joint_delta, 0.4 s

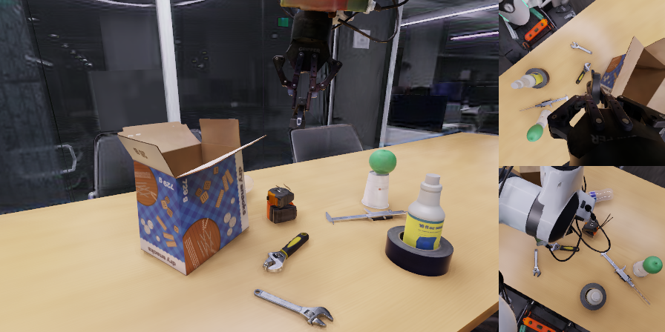R joints 26 -2 -16 -99 7 96 41, 535 122 355, -3 15 -99, 54 84 11, 25. Camera 65 438 400, 88 -37 -30, -39 -92 -2

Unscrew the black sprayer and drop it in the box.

R513584517611522473587475
